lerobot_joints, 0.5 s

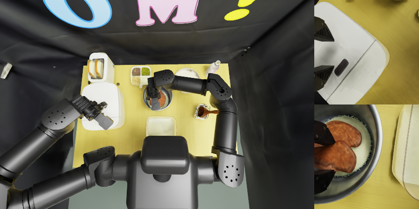R joints -88 -16 103 -87 8 -22 78, 381 55 71, 0 0 -100, -12 99 0, 49. L joints -28 133 -16 -145 17 -4 -67, 266 346 272, 18 18 -97, -71 70 0, 49. Camera 152 7 1029, 19 2 -98, 0 -100 -2
{"right_j1.pos": -87.8, "right_j2.pos": -15.9, "right_j3.pos": 102.7, "right_j4.pos": -86.6, "right_j5.pos": 7.9, "right_j6.pos": -22.4, "right_j7.pos": 77.8, "right_grip.pos": 46, "left_j1.pos": -28.4, "left_j2.pos": 133.2, "left_j3.pos": -15.5, "left_j4.pos": -145.3, "left_j5.pos": 17.5, "left_j6.pos": -4.0, "left_j7.pos": -66.9, "left_grip.pos": 45}

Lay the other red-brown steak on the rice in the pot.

{"right_j1.pos": -84.2, "right_j2.pos": -15.0, "right_j3.pos": 102.3, "right_j4.pos": -84.1, "right_j5.pos": 11.2, "right_j6.pos": -23.4, "right_j7.pos": 76.8, "right_grip.pos": 36, "left_j1.pos": -28.4, "left_j2.pos": 133.2, "left_j3.pos": -15.5, "left_j4.pos": -145.3, "left_j5.pos": 17.5, "left_j6.pos": -4.0, "left_j7.pos": -66.9, "left_grip.pos": 46}
